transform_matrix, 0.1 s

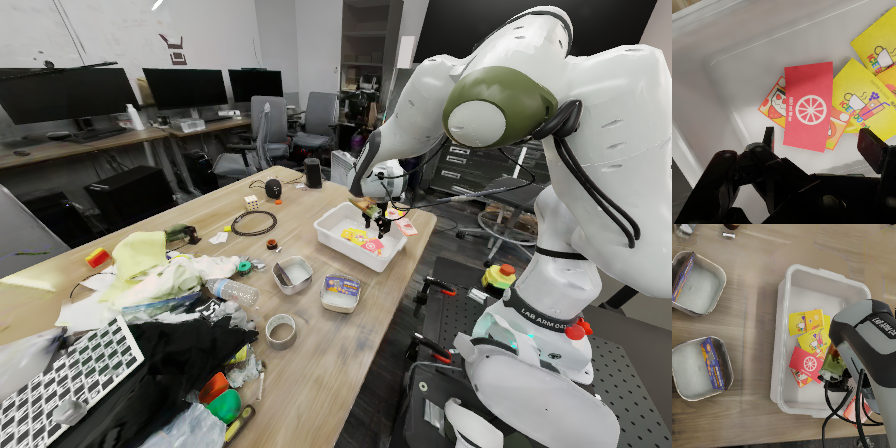R 472 -211 92, -1 0 -100, 88 -47 0, 74. Camera 276 507 657, 37 -72 -59, -87 -48 3
matrix: 0.474 0.880 -0.006 0.472 0.880 -0.474 -0.003 -0.211 -0.005 -0.004 -1.000 0.092; gripper: 0.074

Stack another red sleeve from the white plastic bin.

matrix: 0.474 0.881 -0.003 0.472 0.881 -0.474 -0.002 -0.211 -0.003 -0.002 -1.000 0.088
